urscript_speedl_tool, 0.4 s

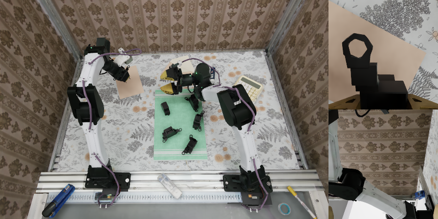R -46 764 553, -99 -6 -15, -5 100 -4, 77. L -248 827 653, 37 90 23, 69 -10 -72, 30. Camera 943, -5 88 48, 100 5 0

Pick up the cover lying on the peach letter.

speedl(in_tool([0.000, 0.000, 0.000, 0.00, 0.00, 0.00]), a=5) # right
rq_move(46) # right
speedl(in_tool([0.057, 0.093, -0.072, -0.28, 0.65, 0.18]), a=5) # left
rq_move(255) # left
